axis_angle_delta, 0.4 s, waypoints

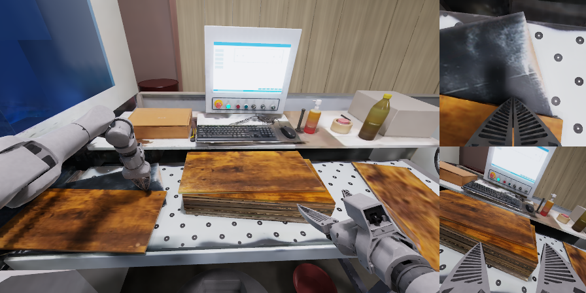R 118 -274 220, 92 -3 -38, 10 -94 33, 119. L 377 354 25, 21 3 -98, 16 -99 0, 0. Base. Camera -225 23 615, 85 -1 -52, -1 -100 0

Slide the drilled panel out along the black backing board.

right position: 0.0 0.0 0.0; rotation: 0.25 0.64 -0.73 0.1; gripper: 11.9
left position: 0.0 0.0 0.0
base: -1.9 -0.7 0.0
